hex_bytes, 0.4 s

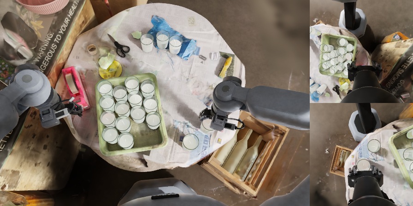R 236 937 261, 1 100 -1, -95 1 30, 67. L -320 827 244, 0 100 0, -94 0 -34, 77. Camera 1038, 0 94 35, 100 0 0

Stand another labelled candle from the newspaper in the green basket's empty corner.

8218594A47F77F87FE6C4800800800800800800259
